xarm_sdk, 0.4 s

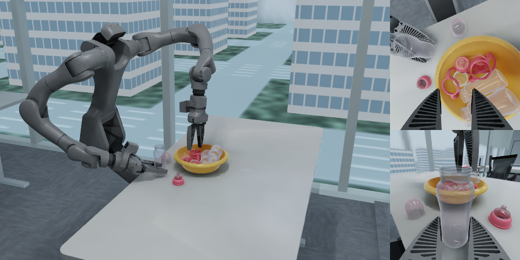R 274 -99 27, 69 64 -34, 69 -73 1, 65. L 409 -19 127, -2 -15 -99, 31 94 -15, 70. Camera 1001 -1674 848, -32 88 -34, 94 34 0
right.set_servo_cartesian([274.3, -99.1, 27.3, 178.5, -70.2, 44.8])
right.set_gripper_position(457)
left.set_servo_cartesian([409.2, -18.6, 126.6, -171.5, 1.8, 161.9])
left.set_gripper_position(493)

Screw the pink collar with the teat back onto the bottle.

right.set_servo_cartesian([273.0, -99.5, 25.3, 179.0, -69.9, 44.5])
right.set_gripper_position(331)
left.set_servo_cartesian([406.5, -52.7, 163.3, -174.1, 1.0, 178.5])
left.set_gripper_position(532)
